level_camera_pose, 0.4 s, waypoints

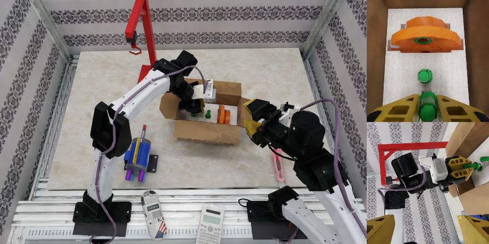R 170 633 379, -59 29 75, 16 96 -24, 60. L 51 798 507, 56 82 -9, -15 0 -99, 13. Camera 956, -2 87 49, 100 2 0
R542658345441529575516596476060 L513700377556582491485500401013

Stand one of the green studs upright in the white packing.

L513701377557582493487500401000
